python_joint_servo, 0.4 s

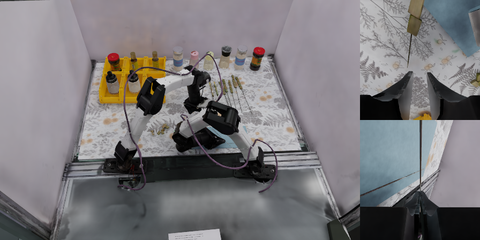R joints 75 125 71 -88 44 61, 139 -155 46, 53 -73 -43, 27 -34 90, 1. L joints -45 128 113 -76 16 83, 295 -7 67, -20 -18 -96, -79 62 5, 20. Camera -593 17 1155, 61 3 -79, 4 -100 0
right.servo_j([1.314, 2.179, 1.234, -1.542, 0.764, 1.062])
right.gripper.move(0.001)
left.servo_j([-0.790, 2.241, 1.978, -1.321, 0.278, 1.450])
left.gripper.move(0.020)

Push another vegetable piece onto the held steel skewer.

right.gripper.move(0.000)
left.servo_j([-0.717, 1.825, 1.382, -0.907, 0.161, 0.550])
left.gripper.move(0.021)
